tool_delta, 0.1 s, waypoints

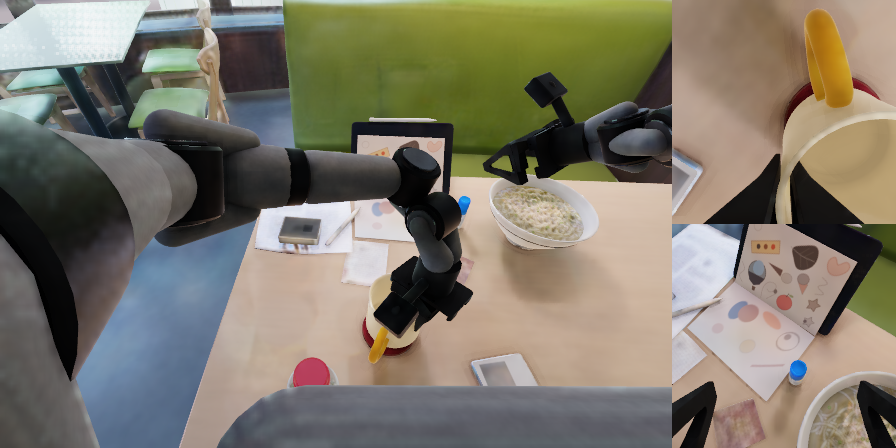R 300 335 488, -43 64 63, 82 0 57, 89. L 129 487 254, -10 98 -18, -71 6 71, 6. Base. Camera 565, 0 72 70, 100 0 0

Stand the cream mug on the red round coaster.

R500500500500499500500 L500500501501500501494 B500500500
